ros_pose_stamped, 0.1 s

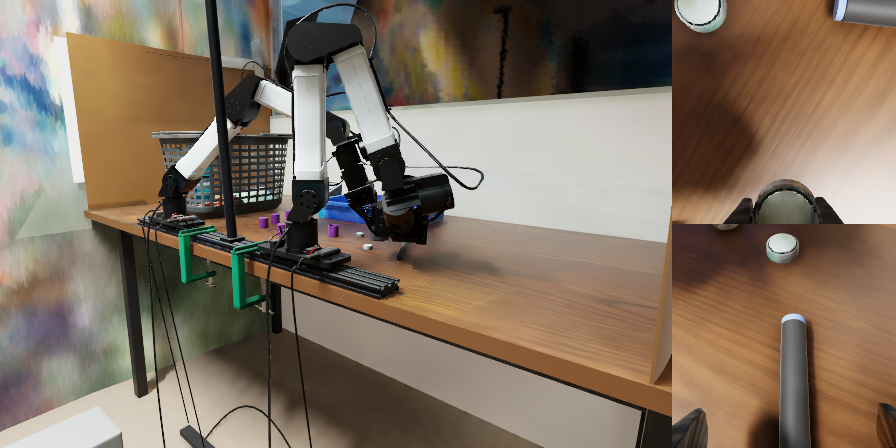R 233 -334 39, 76 37 -53, 44 -90 -1, 62. L 274 -215 56, 18 -31 -93, -86 -50 0, 20. Camera -519 -792 242, 74 64 -20, 66 -75 0
right_pose: {position: {x: 0.2328, y: -0.3342, z: 0.0393}, orientation: {x: -0.853, y: -0.194, z: -0.471, w: 0.112}}
right_gripper: {position: 0.0617}
left_pose: {position: {x: 0.2744, y: -0.2153, z: 0.0558}, orientation: {x: 0.852, y: -0.490, z: 0.159, w: 0.093}}
left_gripper: {position: 0.0202}

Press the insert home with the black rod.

right_pose: {position: {x: 0.2329, y: -0.3340, z: 0.0396}, orientation: {x: -0.853, y: -0.195, z: -0.472, w: 0.112}}
right_gripper: {position: 0.0622}
left_pose: {position: {x: 0.2679, y: -0.1996, z: 0.1031}, orientation: {x: 0.851, y: -0.486, z: 0.172, w: 0.099}}
left_gripper: {position: 0.0146}
